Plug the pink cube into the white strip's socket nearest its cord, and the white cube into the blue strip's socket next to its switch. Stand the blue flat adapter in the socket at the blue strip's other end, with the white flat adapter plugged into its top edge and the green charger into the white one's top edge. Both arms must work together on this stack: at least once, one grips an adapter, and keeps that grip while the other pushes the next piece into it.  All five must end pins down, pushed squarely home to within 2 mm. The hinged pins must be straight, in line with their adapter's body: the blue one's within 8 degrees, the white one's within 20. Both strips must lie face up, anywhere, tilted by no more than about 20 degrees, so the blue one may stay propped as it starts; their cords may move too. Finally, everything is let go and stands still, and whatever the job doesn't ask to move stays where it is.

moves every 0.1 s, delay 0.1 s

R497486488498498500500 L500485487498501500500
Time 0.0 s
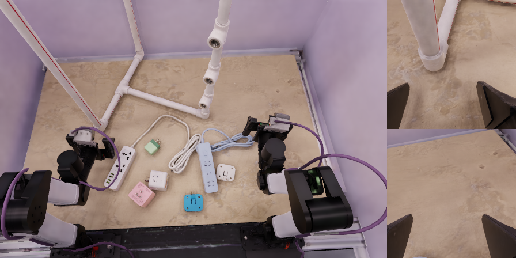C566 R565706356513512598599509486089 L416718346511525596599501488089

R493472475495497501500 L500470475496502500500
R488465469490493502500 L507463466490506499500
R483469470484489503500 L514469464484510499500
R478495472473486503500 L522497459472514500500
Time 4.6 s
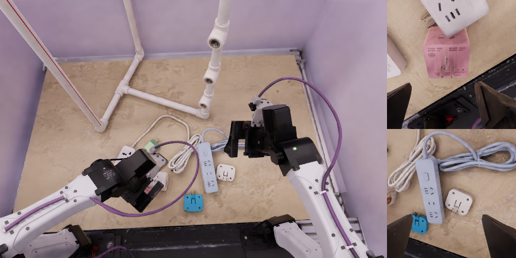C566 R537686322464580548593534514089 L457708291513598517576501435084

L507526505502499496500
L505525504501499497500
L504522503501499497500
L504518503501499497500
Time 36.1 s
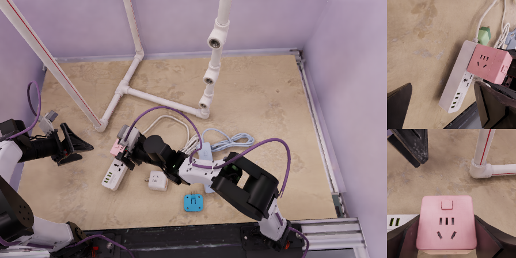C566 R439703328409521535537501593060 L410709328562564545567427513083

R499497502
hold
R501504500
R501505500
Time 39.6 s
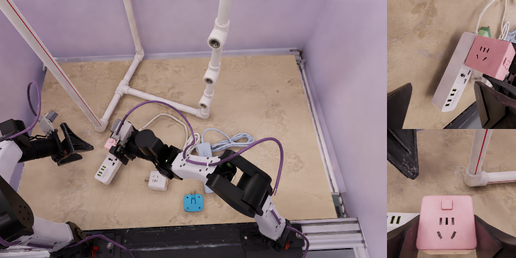C566 R435702332410524538539501592060 L410709328562564545567427513083

hold
hold
hold
hold
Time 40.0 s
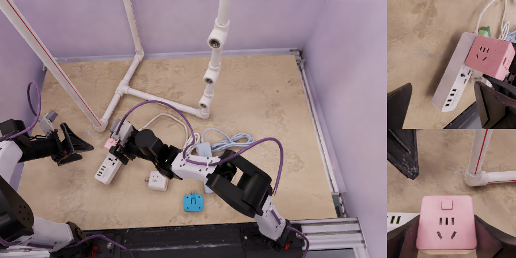C566 R435702332411524538539501592060 L410709328562564545567427513083

hold
R500495499500501500490
R500491499501502500490
R500487500501503500490
R500483501502504500490
R499478500502504501490
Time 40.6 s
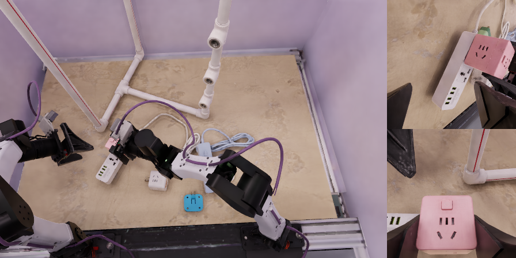C566 R435703333412526539541501591060 L410709328562564545567427513083

R498474498503504501490
R499475497503503502490
R499475497503502502490
R500476498503501503490
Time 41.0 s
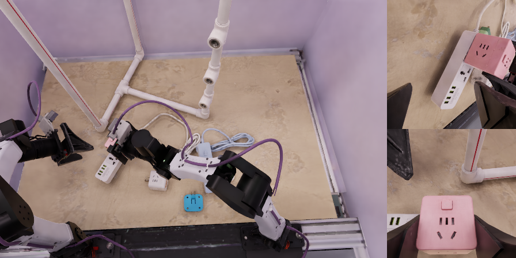C566 R435703333413527542544500590060 L410709328562564545567427513083

R500476498503501503490
R500476498503500503490
R500476498503500503490
R499477498503500504490
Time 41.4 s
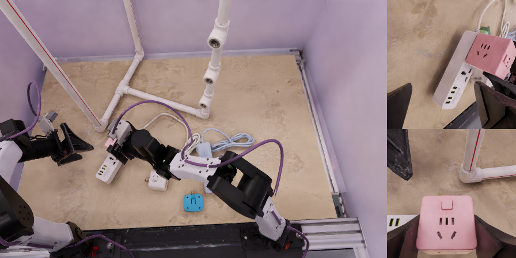C566 R435702333414528543544500590060 L410709328562564545567427513083

R498484498502500503490
R498494499
R499502500
R500505501
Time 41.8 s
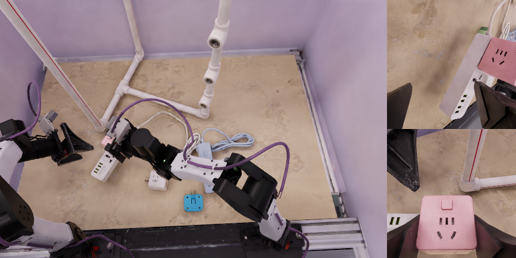C566 R435696332413524543544499590060 L410709328562564545567427513083

R500505501
R500505501
R500504501
R500505501
R500504501
R500504501
R500504501
R500504501
R500502500
R500499500501501499490
R500496500
R500493499
R500491498501502499490
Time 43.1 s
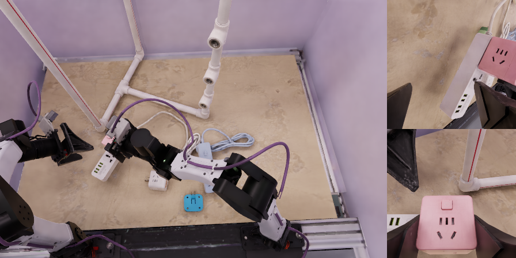C566 R435695333413524544545499589060 L410709328562564545567427513083

R499489497
R500490496
R500491496
R501492497
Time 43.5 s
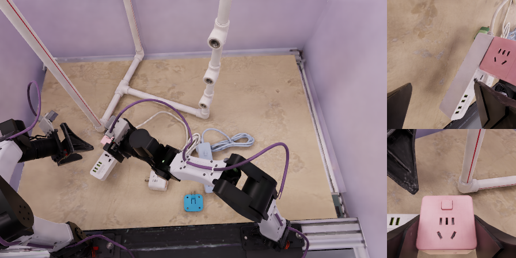C566 R434695333414523546547498589060 L410709328562564545567427513083

R501492497
R501492497
R501491497
R501491497
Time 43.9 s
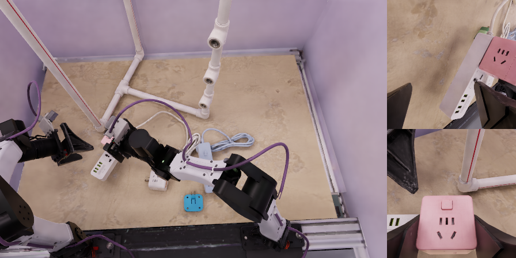C566 R435695333414524546547498588060 L410709328562564545567427513083

R501490498
R501490499
R500493500
R500497501
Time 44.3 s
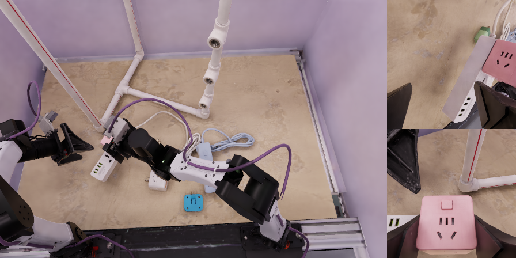C566 R435693332414524546547498588060 L410709328562564545567427513083

hold
R500503500
R500503500
R500503500
R500503500
R500503500
R500503500
R500503500
R500502500
R500514501499500501490
R501525502497500501490
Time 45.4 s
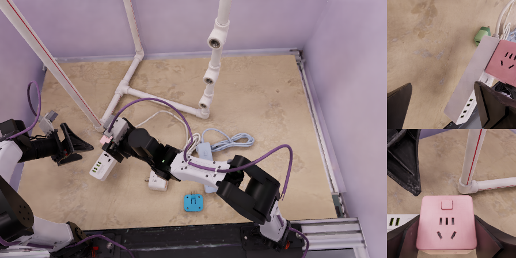C566 R435692332414524546547498588060 L410709328562564545567427513083

R501535503496500502490
R502546502494500501490
R503552500492499500490
R504550500492500499490
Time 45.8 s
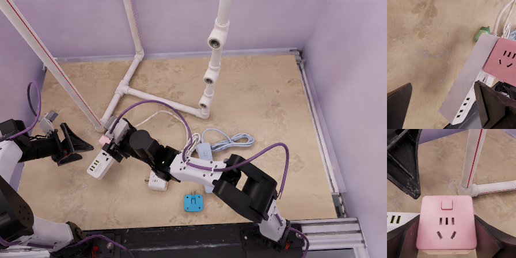C566 R434693333414520546547498588060 L410709328562564545567427513083

R504540501493500500490
R504533502494500501490
R505529502494500501490
R505531501494499500490
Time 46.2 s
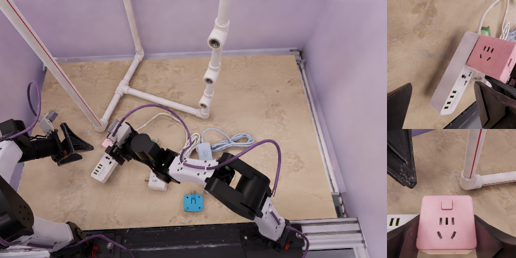C566 R434700333414522546547500588060 L410709328562564545567427513083

R506533500494499499490
R506536499494499499490
R506537499494499498490
R506534499494499498490
